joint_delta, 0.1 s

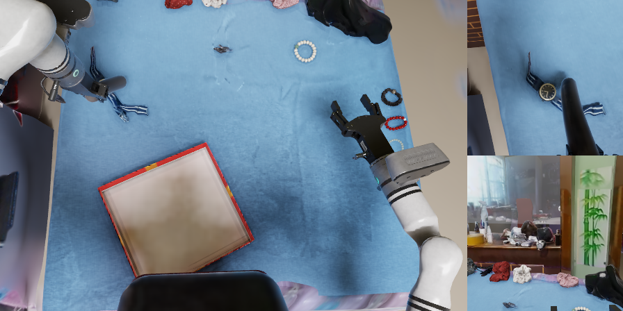R joints -18 108 -74 -104 -94 -41 121, 421 -337 223, 94 22 -26, 23 -97 0, 64. L joints -67 -93 96 49 129 94 -190, 467 191 149, 14 -7 -99, -24 -97 3, 25. Camera 142 1 851, 26 -14 -96, -4 -99 13

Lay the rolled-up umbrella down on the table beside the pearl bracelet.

R528465504545567445423500 L582547466626459513559475
